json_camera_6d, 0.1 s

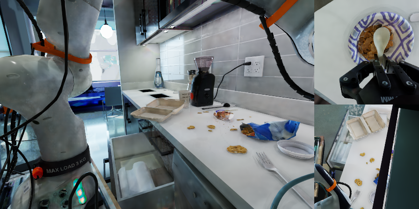R 378 166 188, 21 96 19, 9 -22 97, 11. Camera 269, -4 -97 -22
{"arm": {"position": [0.378, 0.166, 0.188], "rotation": [-0.974, 0.183, 0.134, 0.093, -0.217, 0.972], "gripper": 0.011}}

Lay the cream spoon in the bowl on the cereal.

{"arm": {"position": [0.374, 0.167, 0.190], "rotation": [-0.973, 0.185, 0.136, 0.093, -0.223, 0.970], "gripper": 0.030}}
